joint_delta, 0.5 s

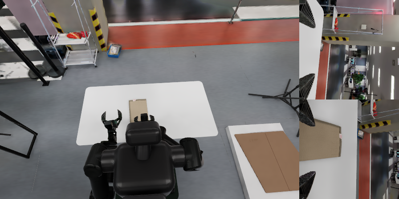R joints -8 -21 51 -130 -49 36 -73, 412 -3 146, 87 5 -50, 6 -100 0, 93. L joints 27 3 -1 -121 5 0 8, 465 252 175, 99 11 -3, 11 -99 5, 93. Camera -161 -17 1284, 53 -3 -84, -5 -100 0

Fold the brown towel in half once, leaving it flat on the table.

done
